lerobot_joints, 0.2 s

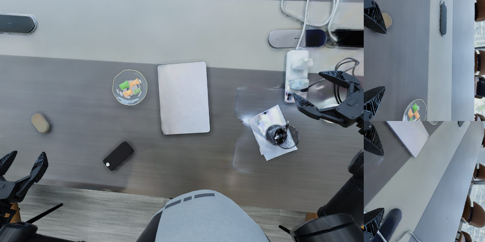R joints 31 -7 -60 -139 -1 43 77, 270 -451 218, 77 29 -58, 35 -94 0, 92. L joints 13 17 46 -132 -18 55 -80, 373 455 220, 75 -28 -60, -37 -93 -3, 92. Camera 290 -98 787, 0 7 -100, -35 -94 -6
{"right_j1.pos": 30.9, "right_j2.pos": -6.9, "right_j3.pos": -59.9, "right_j4.pos": -138.9, "right_j5.pos": -1.2, "right_j6.pos": 43.4, "right_j7.pos": 77.2, "right_grip.pos": 100, "left_j1.pos": 13.0, "left_j2.pos": 16.6, "left_j3.pos": 45.6, "left_j4.pos": -132.2, "left_j5.pos": -17.9, "left_j6.pos": 54.7, "left_j7.pos": -79.8, "left_grip.pos": 100}

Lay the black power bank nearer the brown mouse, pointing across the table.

{"right_j1.pos": 30.9, "right_j2.pos": -6.9, "right_j3.pos": -59.9, "right_j4.pos": -138.9, "right_j5.pos": -1.2, "right_j6.pos": 43.4, "right_j7.pos": 77.2, "right_grip.pos": 100, "left_j1.pos": 13.8, "left_j2.pos": 16.6, "left_j3.pos": 45.5, "left_j4.pos": -132.2, "left_j5.pos": -17.8, "left_j6.pos": 53.9, "left_j7.pos": -80.3, "left_grip.pos": 100}
